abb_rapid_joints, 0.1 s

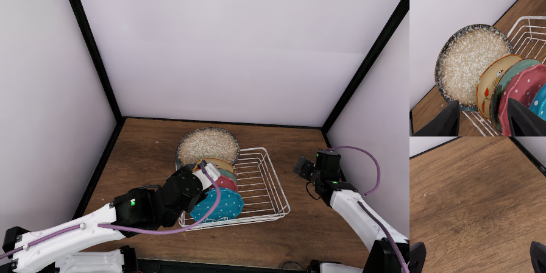R joints -1 73 44 -11 12 21, 370 -349 153, 74 -23 -63, -40 -90 -14, 88. L joints -67 58 64 -38 -41 10, 215 87 321, 86 -32 -40, -50 -71 -50, 40. Camera -130 61 859, 67 2 -74, 6 -100 2
T_ROB_R: MoveAbsJ [-0.9,73.3,44.2,-11.0,12.4,21.0], vmax, fine, tool0;
T_ROB_R: g_MoveTo 87.8;
T_ROB_L: MoveAbsJ [-66.6,58.1,63.5,-37.6,-40.6,10.2], vmax, fine, tool0;
T_ROB_L: g_MoveTo 40.4;

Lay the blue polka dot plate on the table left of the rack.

T_ROB_L: MoveAbsJ [-71.6,59.2,59.0,-42.9,-43.6,6.0], vmax, fine, tool0;
T_ROB_L: g_MoveTo 44.1;
